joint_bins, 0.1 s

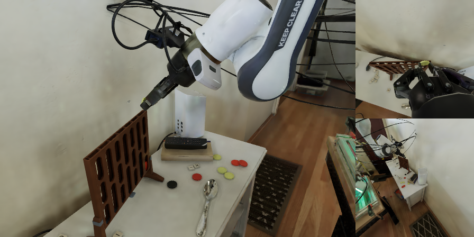R joints 40 22 -37 -147 -14 211 -157, 603 54 285, 71 3 -71, 4 -100 0, 30. Camera 327 560 507, 32 -85 -42, -93 -36 0

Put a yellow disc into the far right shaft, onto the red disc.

128 130 128 129 128 129 128 1
